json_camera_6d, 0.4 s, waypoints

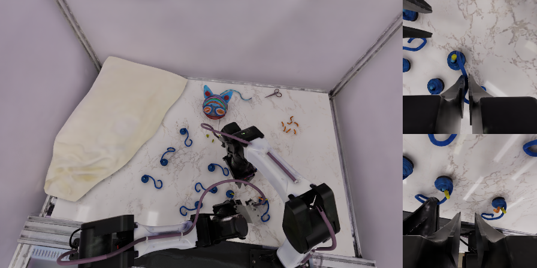R 143 175 784, 4 54 84, 94 -30 15, 19. L 101 252 796, 50 -25 83, 44 90 0, 5. Camera 864, 1 -44 -90
{"right": {"position": [0.143, 0.175, 0.784], "rotation": [-0.336, -0.788, 0.516, 0.941, -0.302, 0.152], "gripper": 0.019}, "left": {"position": [0.101, 0.252, 0.796], "rotation": [0.742, -0.368, -0.560, 0.444, 0.896, 0.000], "gripper": 0.005}}

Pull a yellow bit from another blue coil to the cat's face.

{"right": {"position": [0.124, 0.193, 0.787], "rotation": [-0.310, -0.802, 0.510, 0.951, -0.270, 0.153], "gripper": 0.020}, "left": {"position": [0.101, 0.253, 0.796], "rotation": [0.742, -0.368, -0.560, 0.444, 0.896, 0.000], "gripper": 0.000}}
